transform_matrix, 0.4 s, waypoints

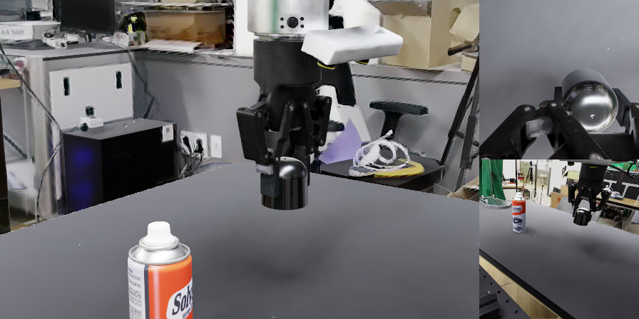R 453 -105 136, 0 -1 -100, 1 100 -1, 52. Camera -45 533 355, 65 -73 -23, -75 -67 0
matrix: -1.000 0.009 -0.002 0.453 0.009 1.000 -0.007 -0.105 0.002 -0.007 -1.000 0.136; gripper: 0.052

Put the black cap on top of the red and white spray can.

matrix: -1.000 0.016 -0.005 0.418 0.016 1.000 -0.005 0.009 0.005 -0.005 -1.000 0.207; gripper: 0.012
